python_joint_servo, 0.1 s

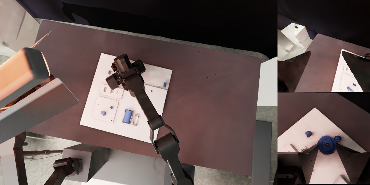R joints 34 137 113 -36 -2 -3, 476 81 41, 39 31 -87, 62 -79 0, 47. L joints 18 74 80 -45 1 0, 351 363 302, 74 23 -63, 31 -95 2, 86. Camera 221 -38 965, 17 3 -98, 13 -99 -1
right.servo_j([0.597, 2.390, 1.972, -0.633, -0.034, -0.056])
right.gripper.move(0.047)
left.servo_j([0.319, 1.284, 1.392, -0.790, 0.019, -0.008])
left.gripper.move(0.086)

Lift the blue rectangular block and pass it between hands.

right.servo_j([0.574, 2.220, 1.692, -0.444, 0.000, -0.019])
right.gripper.move(0.040)
